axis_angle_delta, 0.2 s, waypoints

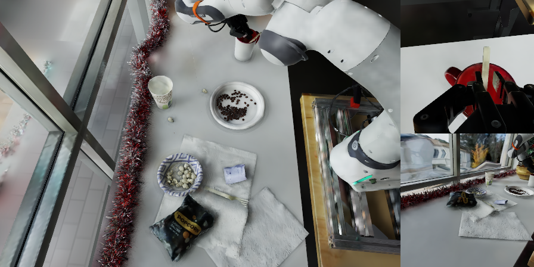R 326 -510 118, -77 10 -64, 13 99 0, 23. Camera 451 331 851, 4 -46 -89, -100 -9 0

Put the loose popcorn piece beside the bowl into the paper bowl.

position: 1.4 0.8 3.4; rotation: -0.14 -0.97 -0.18 2.5; gripper: 4.0
